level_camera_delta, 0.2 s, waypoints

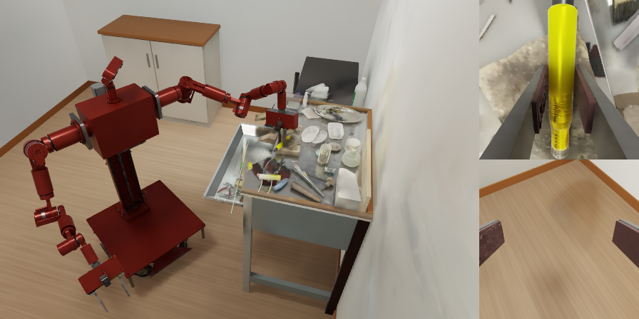R -509 1374 679, 50 66 -56, -74 -1 -67, 94. L 220 1096 1393, 6 97 -24, -80 19 57, 21. Base. Head 47 37. Camera 1142, 0 66 75, 100 0 0

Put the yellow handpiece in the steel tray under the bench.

R500500500 L500491501500500500483 B500500500 E500500
